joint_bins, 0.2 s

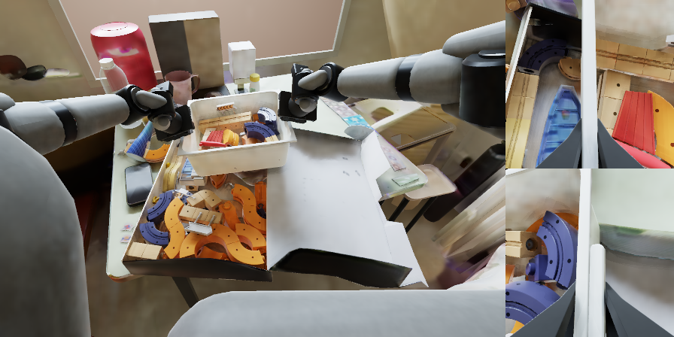R joints -76 10 -87 -49 122 18 16, 672 -41 201, 62 23 -75, 9 -97 -23, 20. L joints -58 42 -62 -68 106 25 11, 647 239 170, 63 -23 -74, 7 -94 35, 9. Torso joints 709. Base. Camera 63 62 608, 70 -1 -71, -1 -100 1

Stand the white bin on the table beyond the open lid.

120 135 131 121 134 134 129 0 114 130 120 125 140 133 136 0 128 128 128 128
